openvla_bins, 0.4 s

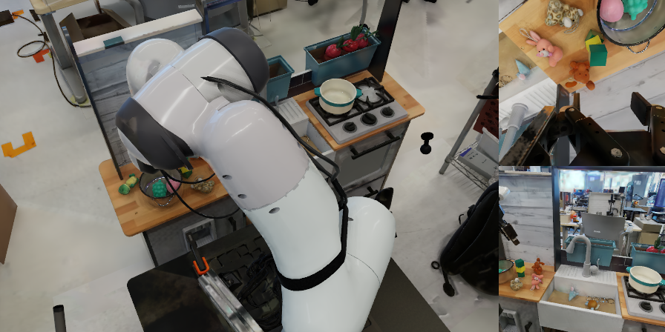R -192 -82 1258, 0 25 97, -100 -7 2, 60. Camera 1140, 0 -61 -79

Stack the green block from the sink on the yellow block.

128 128 128 128 128 128 180
